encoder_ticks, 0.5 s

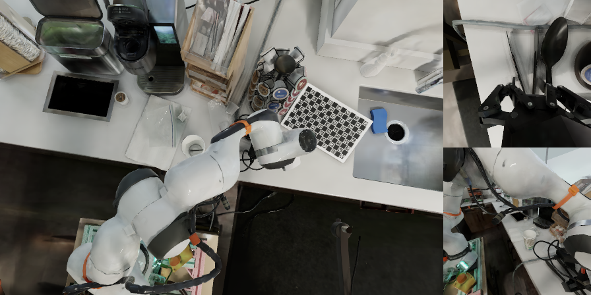R joints -25 38 -25 -94 32 117 38, 480 -428 16, 5 25 -97, 98 -22 -1, 63. Camera 276 -288 1127, 17 2 -99, 13 -99 0
1763,2483,1762,980,2408,3380,2486,63

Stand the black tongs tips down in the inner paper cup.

1762,2481,1761,979,2405,3378,2480,63
